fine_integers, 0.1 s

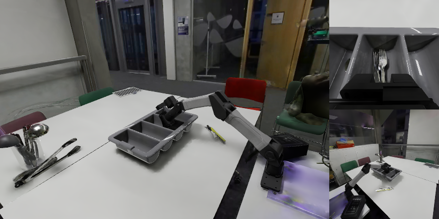R 634 -71 40, 70 0 -71, -1 -100 -1, 9. Camera 14 753 646, 55 -73 -41, -81 -58 -5
63438,-7126,4010,-29029,203,-11940,931

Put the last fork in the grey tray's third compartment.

63421,-6866,4877,-28936,174,-12278,0
